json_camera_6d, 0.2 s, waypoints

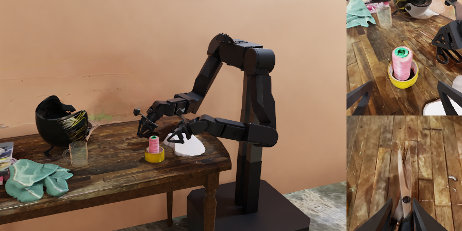R -169 98 1857, -57 82 3, -39 -31 87, 29. L -8 93 1693, -88 36 31, 18 -35 92, 98. Camera 794, 0 -94 -34
{"right": {"position": [-0.169, 0.098, 1.857], "rotation": [-0.720, -0.484, -0.498, -0.390, -0.311, 0.867], "gripper": 0.029}, "left": {"position": [-0.008, 0.093, 1.693], "rotation": [-0.442, -0.864, -0.242, 0.178, -0.348, 0.920], "gripper": 0.098}}

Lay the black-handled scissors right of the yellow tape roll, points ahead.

{"right": {"position": [-0.168, 0.105, 1.859], "rotation": [-0.726, -0.470, -0.503, -0.388, -0.324, 0.863], "gripper": 0.000}, "left": {"position": [-0.008, 0.093, 1.693], "rotation": [-0.438, -0.866, -0.242, 0.175, -0.346, 0.922], "gripper": 0.100}}
